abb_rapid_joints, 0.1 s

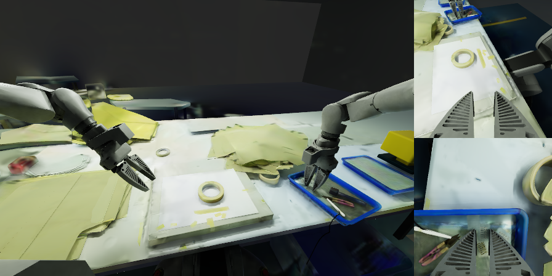R joints 22 -41 -153 -50 31 28 59, 313 -438 32, 0 0 -100, 92 38 0, 27. L joints -47 63 157 -90 -56 -13 -65, 201 224 156, -7 -61 -79, -99 12 0, 45. Base. Camera -243 23 553, 89 -1 -46, -1 -100 0
T_ROB_R: MoveAbsJ [22.2,-40.8,-152.7,-50.2,31.4,28.3,59.2], vmax, fine, tool0;
T_ROB_R: g_MoveTo 26.5;
T_ROB_L: MoveAbsJ [-47.0,63.0,156.7,-90.1,-56.0,-12.8,-65.3], vmax, fine, tool0;
T_ROB_L: g_MoveTo 45.0;
Set_base [0.0,0.0,0.0];

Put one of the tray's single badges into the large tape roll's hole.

T_ROB_R: MoveAbsJ [21.8,-40.6,-152.6,-49.8,31.4,28.3,59.2], vmax, fine, tool0;
T_ROB_R: g_MoveTo 26.0;
T_ROB_L: g_MoveTo 45.6;
